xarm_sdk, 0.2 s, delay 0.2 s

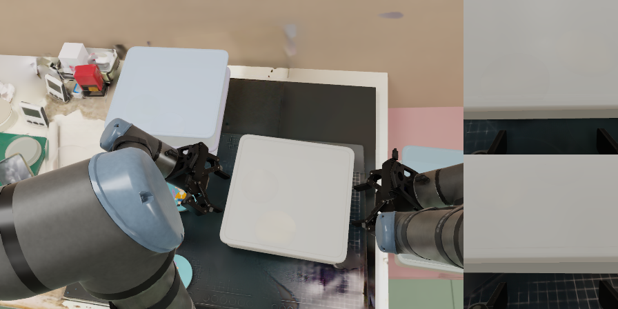R 425 -192 28, 10 69 -72, 99 -13 1, 87. L 448 116 28, -9 -68 -73, -99 14 -1, 87. Camera 13 -7 987, 49 10 -86, 6 -99 -8
right.set_servo_cartesian([425.5, -191.6, 27.5, 179.6, -44.0, 82.6])
right.set_gripper_position(845)
left.set_servo_cartesian([448.3, 115.6, 28.1, -179.3, -43.4, -98.7])
left.set_gripper_position(846)

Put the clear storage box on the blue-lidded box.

right.set_servo_cartesian([426.7, -174.5, 23.1, 179.7, -44.0, 82.5])
right.set_gripper_position(850)
left.set_servo_cartesian([447.2, 99.2, 23.1, -179.5, -43.4, -98.5])
left.set_gripper_position(845)
